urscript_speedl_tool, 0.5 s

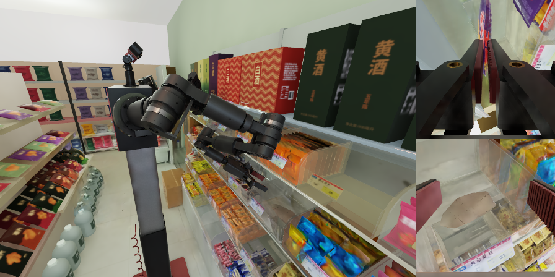R 269 478 677, 86 49 -13, -15 0 -99, 79. L 19 235 1310, 44 21 88, -39 92 -2, 4. Camera 700, 0 34 94, 100 0 0

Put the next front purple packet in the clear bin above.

speedl(in_tool([0.000, 0.000, 0.000, 0.00, 0.00, 0.00]), a=5) # right
rq_move(16) # right
speedl(in_tool([0.051, 0.028, 0.085, -0.21, 0.13, -0.32]), a=5) # left
rq_move(255) # left
